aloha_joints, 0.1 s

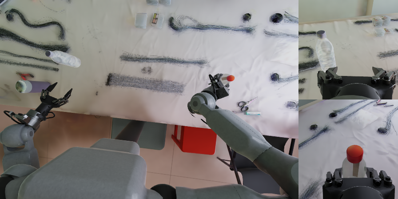R joints 40 18 -119 112 128 36 59, 416 -517 125, 45 -55 -71, -77 -64 0, 58. L joints 116 -70 -71 -135 -24 33 32, 290 329 223, 78 -23 -59, -26 -97 3, 89. Camera 327 -165 927, -8 6 -99, 10 -99 -7
[2.032, -1.223, -1.243, -2.361, -0.411, 0.580, 0.564, 1.00, 0.690, 0.310, -2.074, 1.961, 2.240, 0.630, 1.029, 0.65]

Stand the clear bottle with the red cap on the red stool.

[2.032, -1.223, -1.243, -2.361, -0.411, 0.580, 0.564, 1.00, 0.719, 0.292, -2.078, 1.976, 2.228, 0.606, 1.047, 0.19]
